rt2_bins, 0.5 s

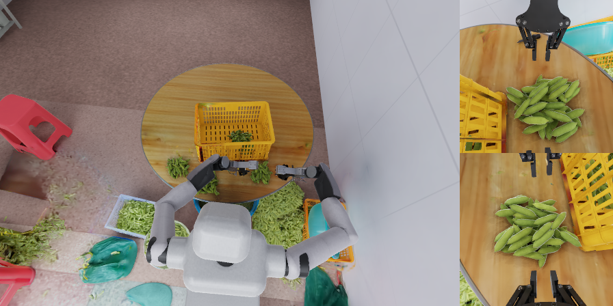R 525 -253 60, 31 57 -76, 93 -4 35, 17. L 528 -80 63, 31 -58 -76, -93 -4 -36, 18. Camera -107 -1 1309, 51 2 -86, 9 -100 2

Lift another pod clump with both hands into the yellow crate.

0 128 134 111 127 122 132 191 128 123 112 130 121 123 191
